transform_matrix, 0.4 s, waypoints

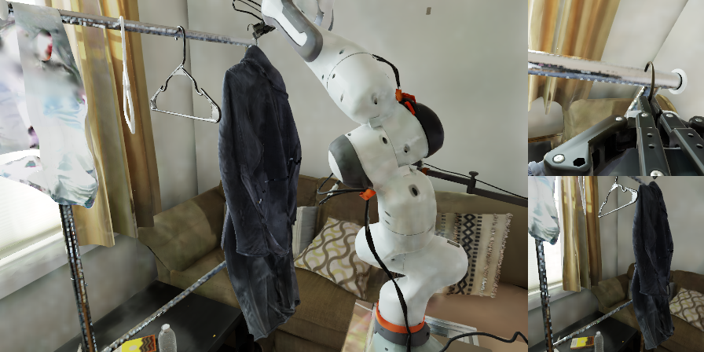R 521 -216 1199, 82 -48 -31, -38 -86 32, 5. Camera -7 840 1078, 41 -87 -28, -90 -43 0
matrix: 0.422 -0.384 0.821 0.521 0.148 -0.865 -0.480 -0.216 0.895 0.324 -0.308 1.199; gripper: 0.005

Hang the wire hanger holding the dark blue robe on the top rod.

matrix: 0.421 -0.384 0.822 0.522 0.148 -0.865 -0.480 -0.212 0.895 0.324 -0.307 1.197; gripper: 0.000
